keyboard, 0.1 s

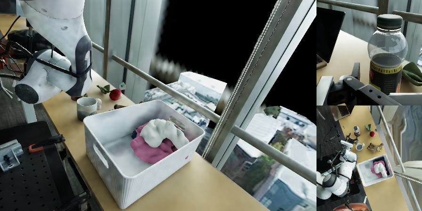R -358 332 767, -4 14 99, 100 -2 4, 88. Camera 512, 10 48 87, 98 -21 0

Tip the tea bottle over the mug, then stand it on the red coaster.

-
